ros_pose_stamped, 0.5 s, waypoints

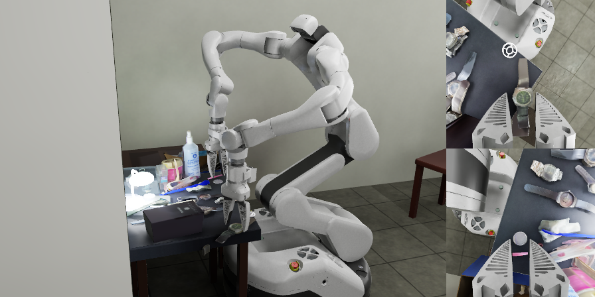R 330 -166 43, 0 0 -100, 98 18 0, 45. L 409 263 24, 0 -1 -100, -50 86 0, 72. Camera 973 1691 877, -32 -88 -34, -94 34 0
right_pose: {position: {x: 0.3303, y: -0.1665, z: 0.0426}, orientation: {x: -0.642, y: -0.767, z: 0.002, w: 0.000}}
right_gripper: {position: 0.0452}
left_pose: {position: {x: 0.4087, y: 0.2632, z: 0.0238}, orientation: {x: 0.260, y: -0.966, z: 0.003, w: 0.002}}
left_gripper: {position: 0.0722}

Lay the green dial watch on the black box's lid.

right_pose: {position: {x: 0.3303, y: -0.1665, z: 0.0426}, orientation: {x: -0.641, y: -0.768, z: 0.002, w: 0.000}}
right_gripper: {position: 0.0472}
left_pose: {position: {x: 0.4092, y: 0.2654, z: 0.0179}, orientation: {x: 0.260, y: -0.966, z: 0.001, w: 0.001}}
left_gripper: {position: 0.0725}
